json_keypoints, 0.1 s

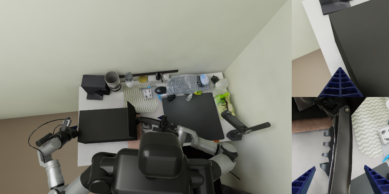R 295 -41 95, 36 49 -79, 93 -12 34, 96. L 242 525 129, 62 -15 -77, -23 -97 0, 0. Camera 50 22 1359, 34 2 -94, 6 -100 0
{"right": {"points": [252.0, -99.8, 189.9, 240.8, -33.7, 74.9, 348.5, -47.7, 114.3]}, "left": {"points": [167.9, 543.0, 221.2, 240.1, 515.1, 128.9, 244.7, 534.5, 128.8]}}

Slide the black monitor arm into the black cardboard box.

{"right": {"points": [244.0, -168.0, 173.0, 238.7, -85.2, 72.9, 329.9, -90.8, 113.4]}}
